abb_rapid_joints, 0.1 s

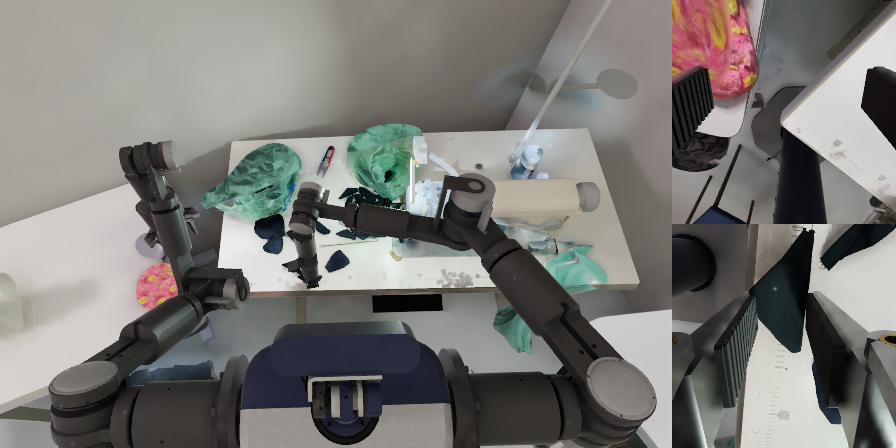R joints -15 113 1 -53 75 87 -22, 368 78 44, 0 0 -100, 99 14 0, 26. L joints -129 -105 89 -104 22 146 -32, 446 415 147, -8 0 -100, 65 -76 -5, 74. Camera -44 3 1221, 44 0 -90, -2 -100 -2
T_ROB_R: MoveAbsJ [-15.3,112.5,1.4,-53.1,74.5,87.2,-22.2], vmax, fine, tool0;
T_ROB_R: g_MoveTo 26.4;
T_ROB_L: MoveAbsJ [-129.1,-105.1,88.8,-103.5,21.6,146.1,-31.7], vmax, fine, tool0;
T_ROB_L: g_MoveTo 74.4;

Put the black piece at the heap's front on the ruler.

T_ROB_R: MoveAbsJ [-17.2,112.4,2.2,-53.2,72.0,87.6,-21.0], vmax, fine, tool0;
T_ROB_R: g_MoveTo 24.5;
